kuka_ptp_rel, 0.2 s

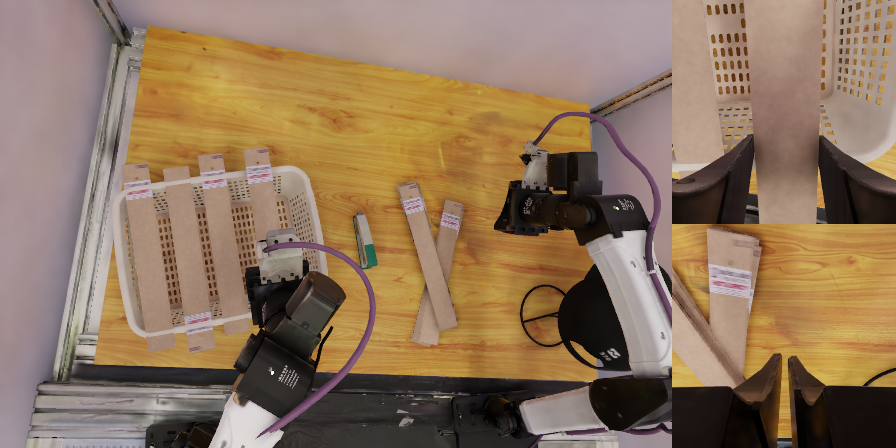R joints 3 113 99 -63 2 6, 399 -290 120, 22 -2 -97, -7 -100 1, 4. L joints -33 80 64 -48 -21 -36, 279 171 146, 53 7 -85, 13 -99 0, 43. Camera 302 198 827, 13 -19 -97, -2 -98 19

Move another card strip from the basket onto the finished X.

R: GRIP(4.3)
L: PTP_REL {A1 -6.10, A2 0.37, A3 1.23, A4 -3.47, A5 -2.33, A6 -6.24}
L: GRIP(0.4)
